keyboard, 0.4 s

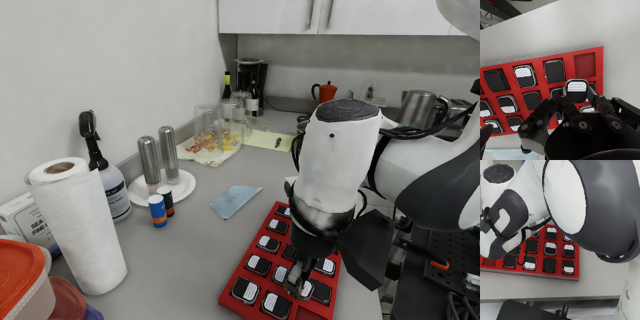R 119 414 276, -3 100 1, -59 -1 -81, 41. Camera 483, 1 48 88, 100 -2 0

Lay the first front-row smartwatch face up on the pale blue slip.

> a16 f1 w56 e11 x40
